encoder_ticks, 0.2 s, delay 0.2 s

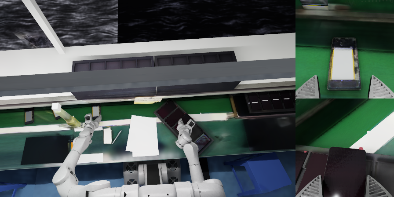R joints -89 -5 -4 -114 55 -33 -56, 466 -269 100, 56 -22 -80, -61 -77 -21, 75. L joints 61 58 41 -76 -72 14 13, 567 452 51, 66 6 -75, 10 -100 0, 90. Camera 52 24 1540, 40 -1 -91, -5 -100 -1
1033,1986,2005,748,2679,1674,1412,75,2738,2704,2516,1181,1228,2208,2195,90

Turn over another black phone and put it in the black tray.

1033,1985,2006,748,2679,1674,1412,64,2738,2703,2512,1183,1228,2208,2193,91
